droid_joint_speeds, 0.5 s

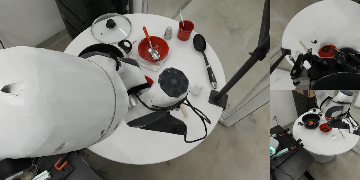R joints -61 37 29 -124 -14 160 -55, 516 -252 174, 17 14 -98, -53 85 3, 88. Camera 248 -368 871, 34 30 -89, 64 -77 -1

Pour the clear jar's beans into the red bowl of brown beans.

[-0.17, 0.16, 0.04, 0.04, -0.05, 0.09, -0.14, 0.00]
